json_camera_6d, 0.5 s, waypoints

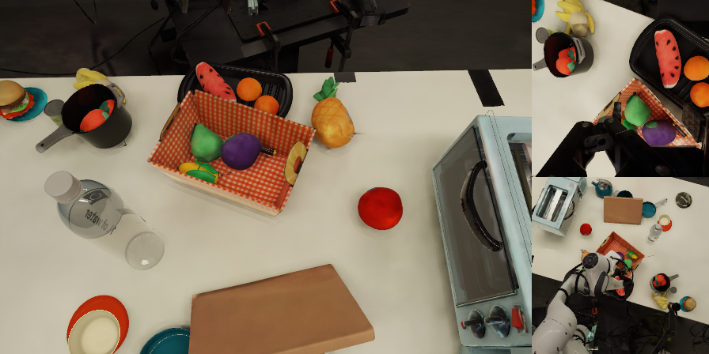R -95 -267 535, -32 44 84, 88 -20 44, 66. Camera 631, -2 -45 -89
{"arm": {"position": [-0.095, -0.267, 0.535], "rotation": [-0.357, -0.875, 0.327, 0.879, -0.196, 0.436], "gripper": 0.066}}

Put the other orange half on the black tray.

{"arm": {"position": [-0.094, -0.267, 0.535], "rotation": [-0.356, -0.874, 0.330, 0.881, -0.197, 0.429], "gripper": 0.066}}
